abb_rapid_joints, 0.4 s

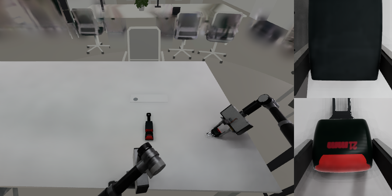R joints 147 -56 -124 -34 81 100 -112, 624 -434 25, -12 59 -80, 98 21 0, 49. L joints -89 -114 150 -94 18 121 -153, 367 50 20, -1 14 -99, 99 14 0, 50. Torso joints 551. Base. Camera 141 0 761, 73 0 -68, -1 -100 -1
T_ROB_R: MoveAbsJ [146.8,-56.3,-124.2,-34.4,80.6,99.6,-111.6], vmax, fine, tool0;
T_ROB_R: g_MoveTo 49.0;
T_ROB_L: MoveAbsJ [-89.4,-113.8,150.3,-94.0,17.6,121.2,-152.9], vmax, fine, tool0;
T_ROB_L: g_MoveTo 49.7;
Set_torso [551.2];
Set_base [0.0,0.0,0.0];

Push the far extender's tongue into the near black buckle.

T_ROB_R: MoveAbsJ [145.0,-54.4,-121.7,-43.9,81.5,100.6,-101.5], vmax, fine, tool0;
T_ROB_R: g_MoveTo 7.4;
T_ROB_L: MoveAbsJ [-91.6,-114.7,150.8,-96.4,16.7,125.9,-149.9], vmax, fine, tool0;
T_ROB_L: g_MoveTo 7.6;
